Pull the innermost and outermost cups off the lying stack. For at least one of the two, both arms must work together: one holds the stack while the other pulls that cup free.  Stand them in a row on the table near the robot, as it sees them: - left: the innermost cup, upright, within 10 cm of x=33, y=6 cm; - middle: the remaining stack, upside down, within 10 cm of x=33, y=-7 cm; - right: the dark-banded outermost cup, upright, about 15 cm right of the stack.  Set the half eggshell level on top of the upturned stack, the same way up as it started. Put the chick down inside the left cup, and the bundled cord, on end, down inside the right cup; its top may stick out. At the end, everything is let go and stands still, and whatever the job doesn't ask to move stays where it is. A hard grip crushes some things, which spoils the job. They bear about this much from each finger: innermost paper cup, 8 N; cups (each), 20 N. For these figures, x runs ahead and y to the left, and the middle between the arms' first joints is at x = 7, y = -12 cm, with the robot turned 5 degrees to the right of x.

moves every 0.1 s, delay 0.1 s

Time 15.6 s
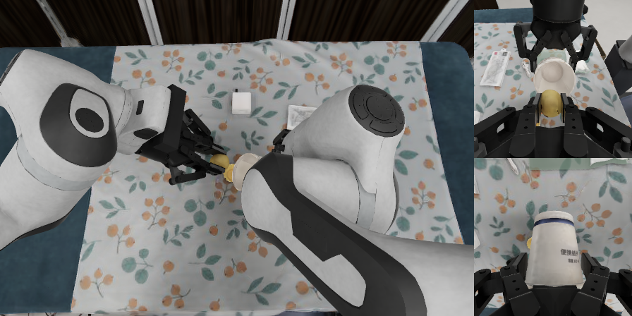C569 R515668304474596507493505400066e560544206 L492650307570571494492499400024e427546209

R492505501495501501500 L499497500
R493505501495501501500 L500498499
R494505502496501501500 L500498499
R495505503497501501500 L501498498
R497504502 L501499498
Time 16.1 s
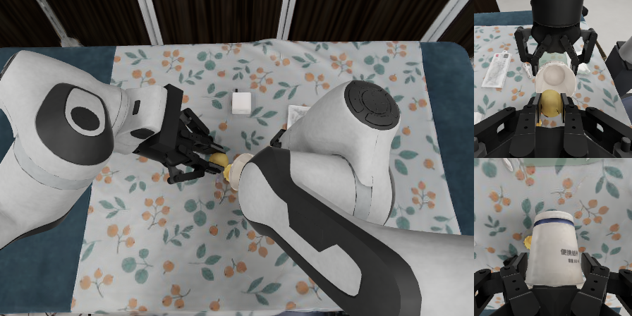C569 R513669304473596503491501400066e559544208 L492649307572570494492500400024e426546209

R499502501
hold
R501498499
R501497498
R502497498
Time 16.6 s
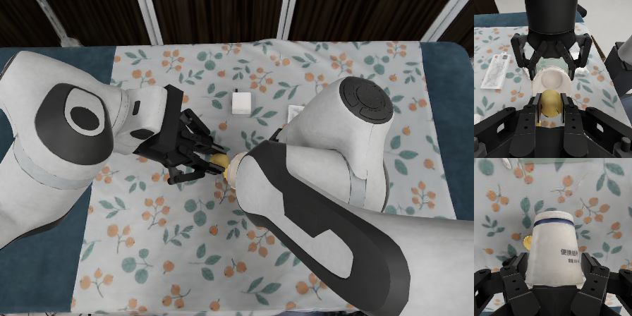C569 R512670305473596502491499400066e558545211 L492649307572569494491500400023e426546209

R502497498
R502497498
R502497498
R502497498
R502498498
R502499498
R502500498
R502501498
R502502498
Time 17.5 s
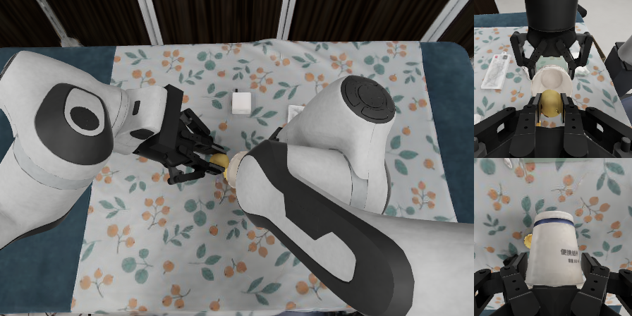C569 R512669305472596502491500400066e559544210 L492649307572569494491500400023e426546209

R502501498
R501501499
hold
hold
hold
